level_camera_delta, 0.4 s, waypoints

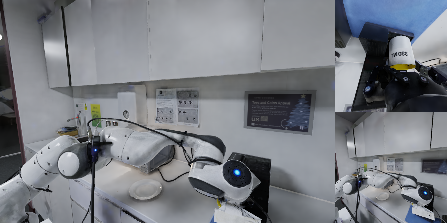R 255 463 600, 25 73 63, -93 0 36, 82. Camera 574, 0 13 99, 100 2 0

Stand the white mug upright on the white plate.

R466494486500500500459
